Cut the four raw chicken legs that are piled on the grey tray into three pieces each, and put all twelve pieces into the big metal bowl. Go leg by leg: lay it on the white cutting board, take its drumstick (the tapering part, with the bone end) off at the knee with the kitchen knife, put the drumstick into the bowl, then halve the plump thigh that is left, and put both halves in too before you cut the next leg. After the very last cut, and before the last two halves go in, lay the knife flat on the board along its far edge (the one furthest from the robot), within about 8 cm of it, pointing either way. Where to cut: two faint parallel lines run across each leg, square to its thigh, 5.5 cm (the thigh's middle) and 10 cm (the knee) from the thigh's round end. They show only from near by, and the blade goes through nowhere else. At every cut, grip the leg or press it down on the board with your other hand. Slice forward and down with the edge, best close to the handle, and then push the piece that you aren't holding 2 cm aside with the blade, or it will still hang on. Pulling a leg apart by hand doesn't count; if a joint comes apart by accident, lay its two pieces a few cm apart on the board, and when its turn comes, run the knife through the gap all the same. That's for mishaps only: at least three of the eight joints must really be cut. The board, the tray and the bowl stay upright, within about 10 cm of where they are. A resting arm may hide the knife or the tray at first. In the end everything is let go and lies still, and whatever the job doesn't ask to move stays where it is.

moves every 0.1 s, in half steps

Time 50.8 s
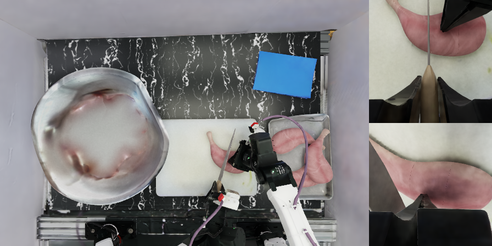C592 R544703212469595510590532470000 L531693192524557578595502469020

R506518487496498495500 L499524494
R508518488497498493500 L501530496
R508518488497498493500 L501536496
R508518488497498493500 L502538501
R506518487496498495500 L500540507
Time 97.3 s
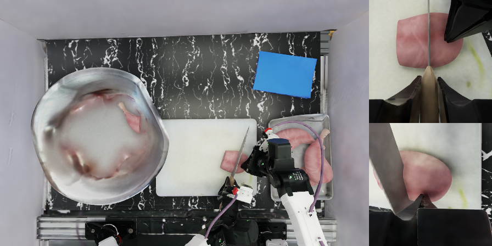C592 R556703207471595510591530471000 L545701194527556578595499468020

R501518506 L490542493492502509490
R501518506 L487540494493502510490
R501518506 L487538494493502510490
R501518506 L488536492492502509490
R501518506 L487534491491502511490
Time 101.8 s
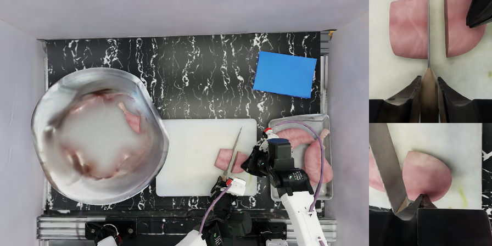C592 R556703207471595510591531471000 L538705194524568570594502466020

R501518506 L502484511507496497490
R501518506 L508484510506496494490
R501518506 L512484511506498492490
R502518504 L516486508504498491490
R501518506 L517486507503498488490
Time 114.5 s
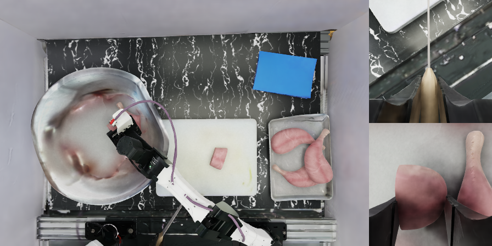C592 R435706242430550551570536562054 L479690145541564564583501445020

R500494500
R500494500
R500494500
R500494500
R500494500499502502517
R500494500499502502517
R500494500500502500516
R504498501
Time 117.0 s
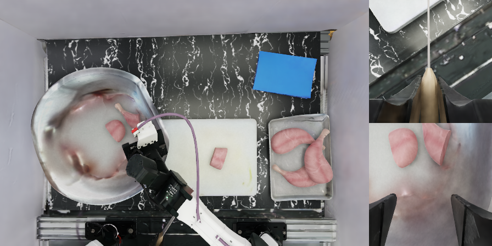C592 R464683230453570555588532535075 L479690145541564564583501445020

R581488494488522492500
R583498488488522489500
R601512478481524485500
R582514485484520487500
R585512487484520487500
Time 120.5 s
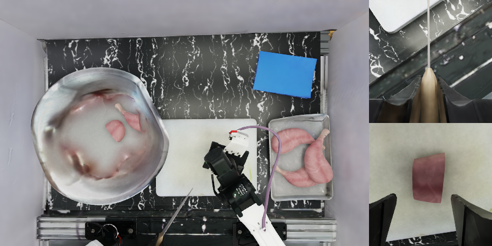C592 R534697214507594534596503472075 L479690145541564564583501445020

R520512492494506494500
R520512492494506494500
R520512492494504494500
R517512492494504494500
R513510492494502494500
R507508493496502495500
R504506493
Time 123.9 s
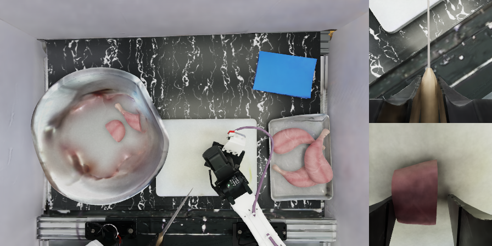C592 R536710212512595530595498469055 L479690145541564564583501445020

R491502511505500503460
R493500507503500502460
R493500507503500502460
R493500507503500502460
R491480506505494503490
R490458508507488504490
R480420508509476504490
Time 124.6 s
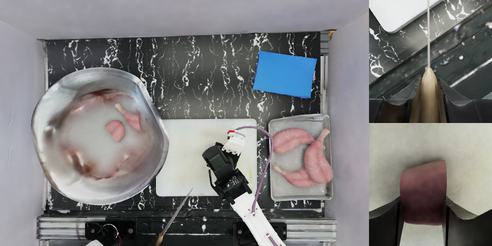C592 R535710213512595531595498470044 L479690145541564564583501445020

R469382511513464506490
R441362516518452509490
R419358518523446513490
R410380510519446510490
R410406502514448507490
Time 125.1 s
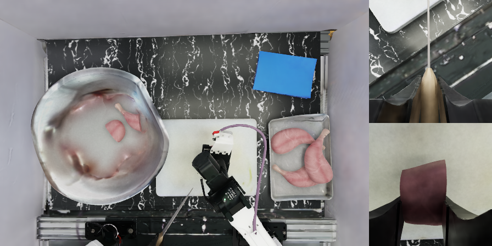C592 R523694217499591542600504494044 L479690145541564564583501445020

R423422500511454505490
R425430505511456505490
R423436507511456505490
R426442506508458506490
R418438508510458507490
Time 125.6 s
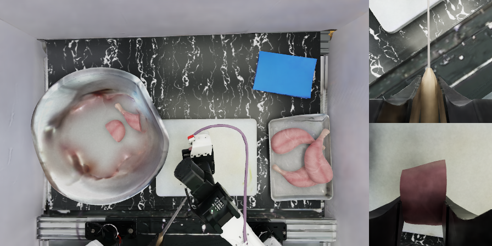C592 R509685218487587548598505517044 L479690145541564564583501445020

R415436509512456508490
R421440507512458508490
R415446506512456508490
R410448510514454507490
R414450510513458509490
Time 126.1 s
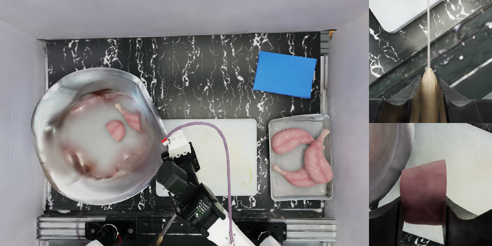C592 R495680220476584549593505537044 L479690145541564564583501445020

R407456510515456510490
R403458513517454511490
R405456516517456514490
R397460518519454515490
R394460516521454516490
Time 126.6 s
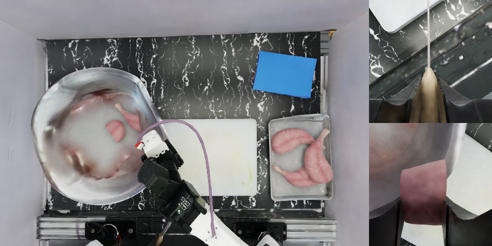C592 R480681222466582546583503556044 L479690145541564564583501445020

R395458517519456518490
R391460516521454519490
R388462517521450519490
R400460518521454519490
R404476515518458517490
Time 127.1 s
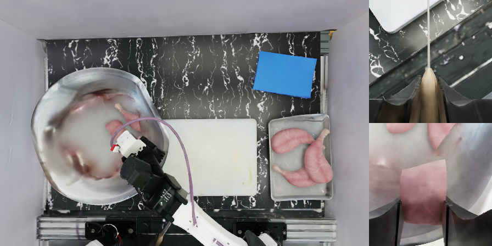C592 R464685225454578542569501573044 L479690145541564564583501445020

R411492511514464514490
R424488510513470513490
R436506506509476511490
R447516503507482512490
R451518508507486512490
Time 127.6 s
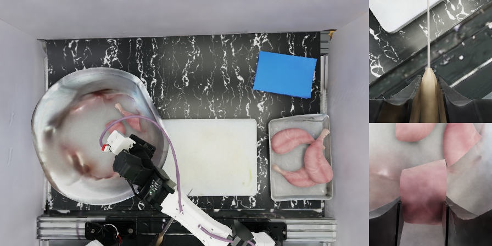C592 R456695225451578539561499579044 L479690145541564564583501445020

R456506509506488513490
R462508506505488511490
R468504505503490509490
R469496503505490511490
R469494503505490511490
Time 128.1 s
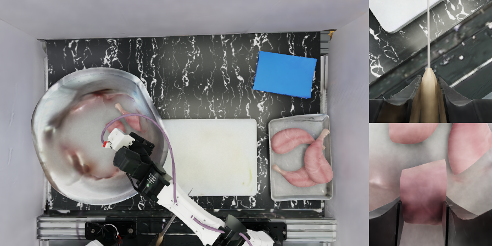C592 R454704226452579537561499580044 L479690145541564564583501445020

R470486502505490511490
R473486501503490509490
R476486501503490509490
R476486501503490509490
R477488502502490508490
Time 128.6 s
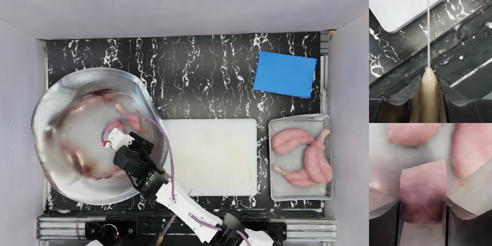C592 R453707226452579537560499580044 L479690145541564564583501445020

R478494500502490508490
R481496500501490506490
R482494498501490506490
R485494497499490504490
R485494497499490504490
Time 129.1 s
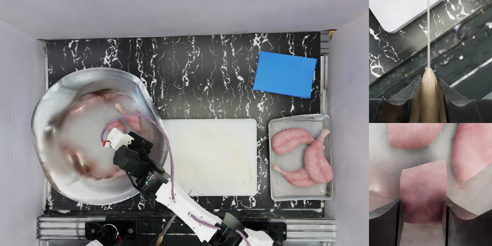C592 R453707227451579538560499580044 L479690145541564564583501445020

R488492497499490504490
R486492496499490504490
R486492496499490504490
R488492497499492504490
R489492498499494504490
R491490499
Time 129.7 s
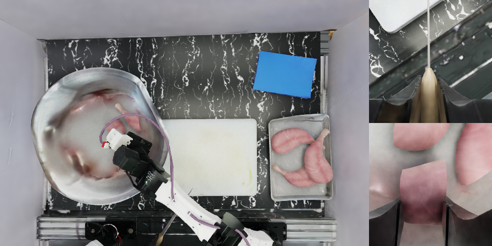C592 R452708226449578536557500582044 L479690145541564564583501445020

R494490501
R496490502
R499490502
R499490504
R499490504
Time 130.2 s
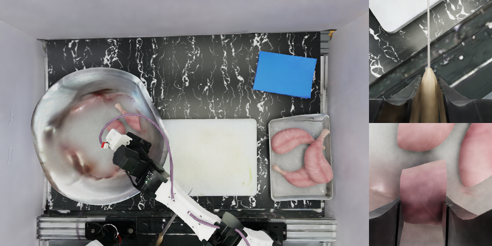C592 R451708226448578534556501583044 L479690145541564564583501445020

R499490504
R499490504
R499490504
R499490504
R499490504
R499490502502502501517
R499492502502502501517
R499490502502500501516
R501494503
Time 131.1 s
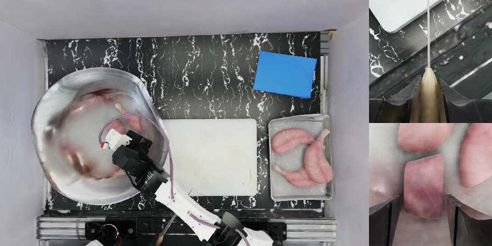C592 R451707226448578535556501583060 L479690145541564564583501445020

R502496501
R502496501
hold
R506476499
R507454497
R516414491498502499500
R525376483498504496500
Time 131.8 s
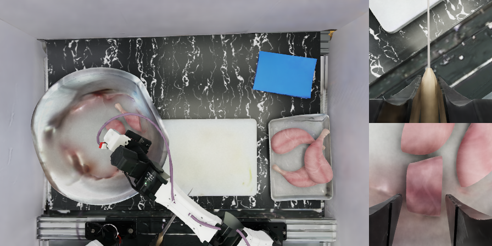C592 R450702226447577535556501583060 L479690145541564564583501445020

R557366475491508492500
R588368469486512488500
R613410467484514485528
R624452469482514483528
R630490481481516482521
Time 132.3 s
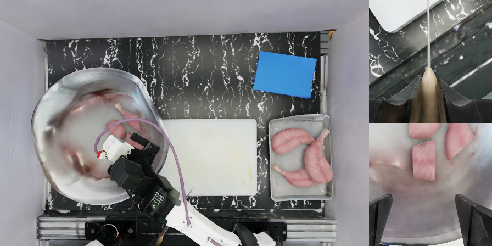C592 R461680222450579536559501580087 L479690145541564564583501445020

R601516488482512483500
R593522490483510486500
R593522483483508486500
R606516477482510488500
R584500486487508494500
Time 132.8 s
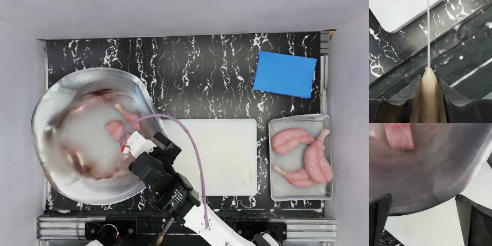C592 R478682222459585534565502576087 L479690145541564564583501445020

R585494487487506494500
R588502484487506494500
R603516475482506491500
R585518477483504489500
R584512481485502490500
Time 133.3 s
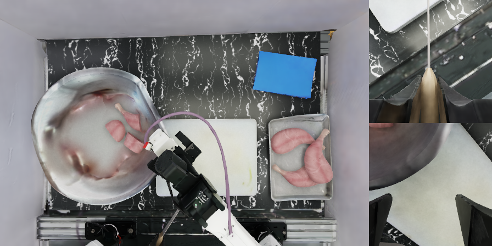C592 R492679222462586534571503571087 L479690145541564564583501445020

R586514478485502490500
R605522469482502488500
R588520472483502489500
R589516475482502491500
R588520472482500491500
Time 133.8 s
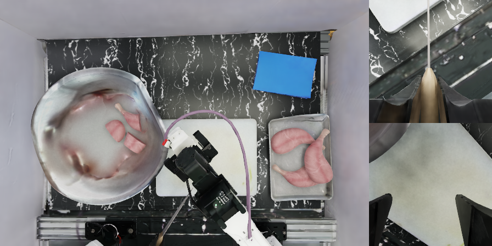C592 R506678222466588533574503568087 L479690145541564564583501445020

R604528466479502488500
R589528468481502490500
R586522468481500490500
R587522466481500490500
R602528462476500489500
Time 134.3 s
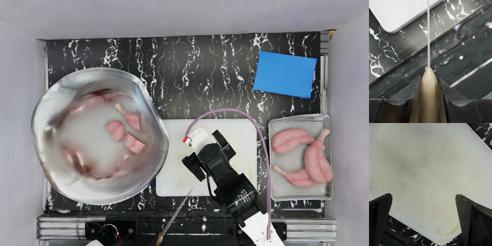C592 R520679222470590531577503564087 L479690145541564564583501445020

R585526463478502490500
R586524461479500491500
R585526458479500491500
R599528455475500491500
R583524461477502492500
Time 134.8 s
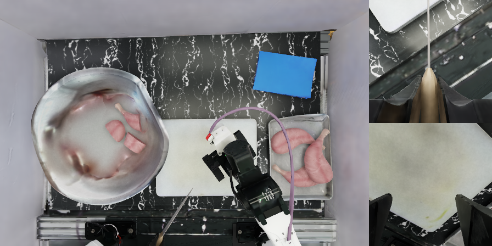C592 R536679221475592529580503560087 L479690145541564564583501445020

R581524460477500492500
R580528455477498492500
R594528452474500492500
R579524456477502495500
R578524455477500495500
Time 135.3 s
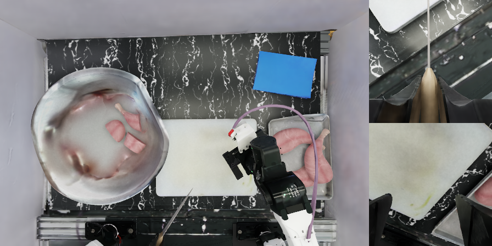C592 R551680221481594527583501556087 L479690145541564564583501445020

R575526452474498495500
R591526450473500494500
R574524453476502496500
R574526450476500496500
R572526449473498497500
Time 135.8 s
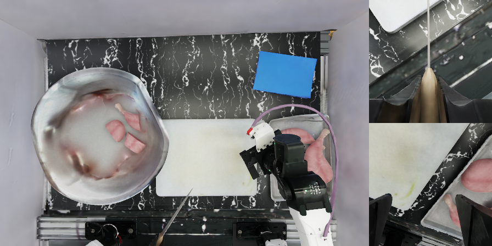C592 R565681220485596523585501553087 L479690145541564564583501445020

R586524449473500497500
R571524454475502498500
R567524453475500498500
R566524455475498498500
R583526454473500497500
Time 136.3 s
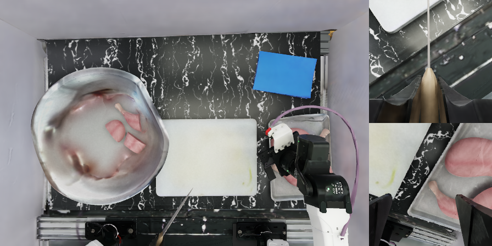C592 R580681217489597521587500549087 L479690145541564564583501445020

R571526458474502500500
R569526462472502498500
R568526466472500498500
R583524466473502497500
R568522466475502498500
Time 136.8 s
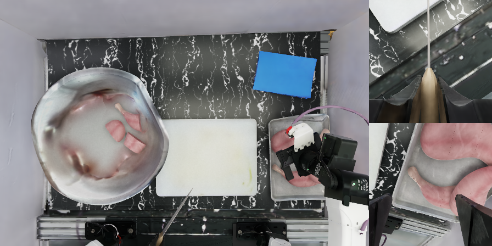C592 R595682216493598516590499544087 L479690145541564564583501445020

R568522463474502500500
R566520465474500500500
R581522465474502500500
R564522461474502502500
R556530463474502502500
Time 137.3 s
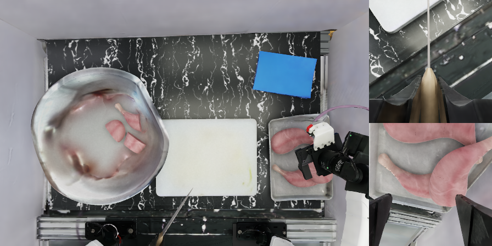C592 R610683215498599512591497540087 L479690145541564564583501445020

R543532464476500503500
R544534467476500503500
R542534465476502503500
R535530468478502505500
R522526471479500506500
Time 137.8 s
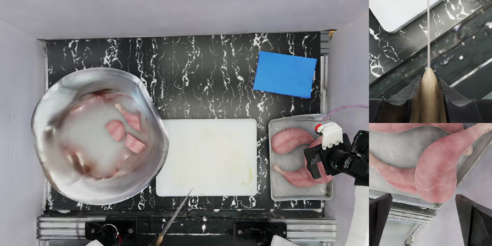C592 R619685214501600508592496538087 L479690145541564564583501445020

R514528471481500507500
R510530471481500507500
R510532471481500507500
R512534472483500508500
R510536473483500508500
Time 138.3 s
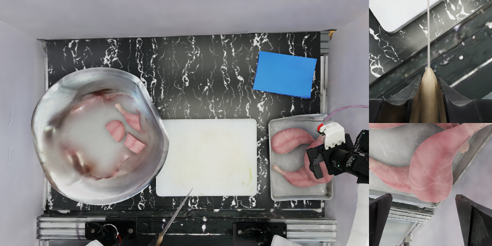C592 R621686213501600506592496538087 L479690145541564564583501445020

R509536475483500508500
R504534476483500508500
R501530477484500509500
R498526477484500509500
R497524476486500507500
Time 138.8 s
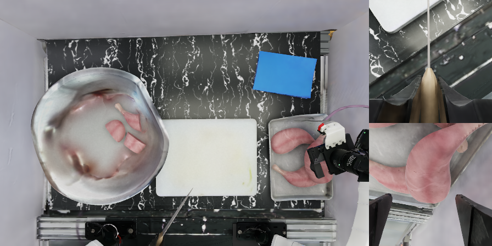C592 R623688213502600505593497538087 L479690145541564564583501445020

R497524476486500507500
R497524476486500507500
R495522478487500508500
R494516479488500507500
R492510483491500506500
R493504486493500503500
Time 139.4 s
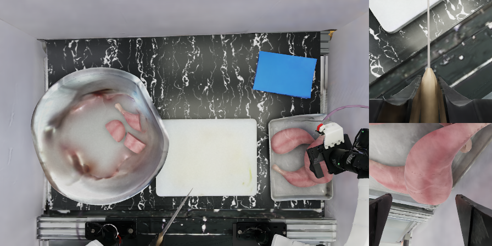C592 R623690211500600501593500538087 L479690145541564564583501445020

R493502488
R496502492
R496502495
hold
hold
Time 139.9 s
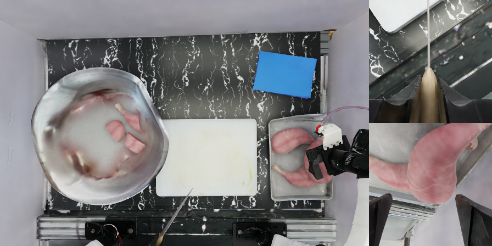C592 R623691210499600499593502538087 L479690145541564564583501445020

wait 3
R510512507502504501500
R521526509502508501500
R521544509502508501500
R519554508500506500500
R512544511
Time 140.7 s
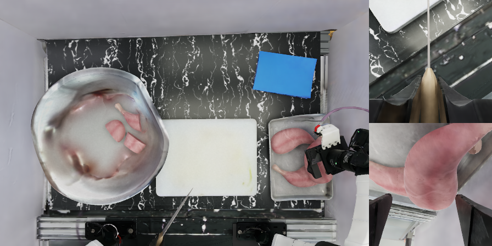C592 R624696209497600496593504536087 L479690145541564564583501445020

R511536517507502497500
R511532517508502496500
R510534514507502497500
R510528514507502497500
R511524517507502497500
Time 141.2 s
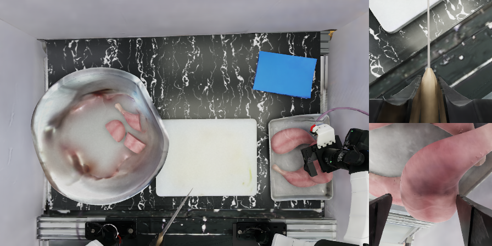C592 R624701209497600497593504536087 L479690145541564564583501445020

R509524516507504497500
R507526512
R508528510
R506524509
R504520508
